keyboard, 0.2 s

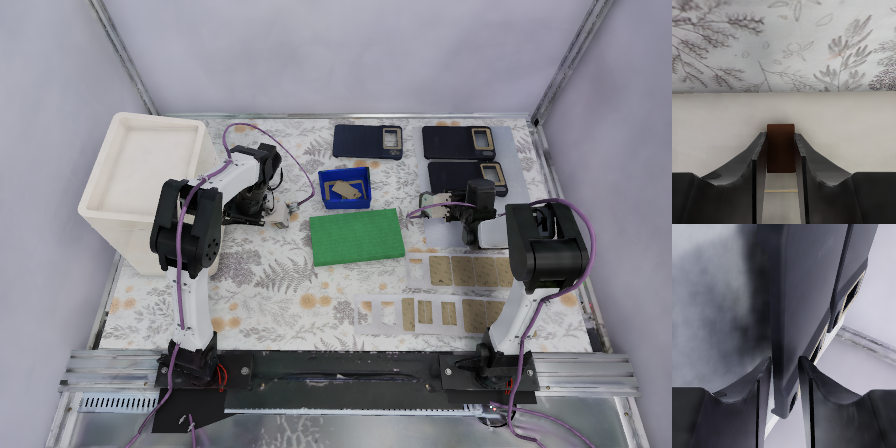R 340 920 630, -2 55 83, -1 -83 55, 23. L -285 902 546, -36 93 0, -3 -1 -100, 20. Camera 951, -1 86 51, 100 1 0

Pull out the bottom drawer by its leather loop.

R> z3 L> d25 r2 l2 x20
